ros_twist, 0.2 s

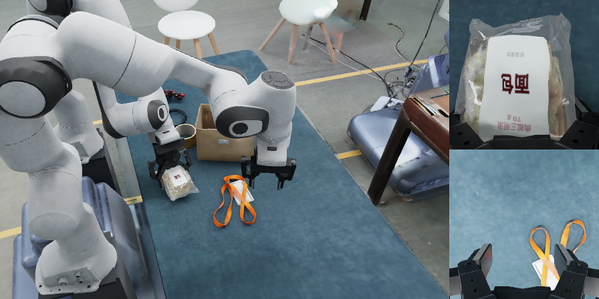R 499 -309 241, 0 0 -100, -93 37 0, 60. L 289 -50 31, 7 -48 -87, -97 -22 4, 80. Camera 207 -906 1020, 20 68 -70, 96 -29 0

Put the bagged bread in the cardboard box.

right_twist: {linear: {x: 0.000, y: 0.000, z: 0.000}, angular: {x: 0.00, y: 0.00, z: 0.00}}
right_gripper: {position: 0.060}
left_twist: {linear: {x: -0.002, y: 0.002, z: 0.214}, angular: {x: 0.37, y: -0.07, z: -0.21}}
left_gripper: {position: 0.080}
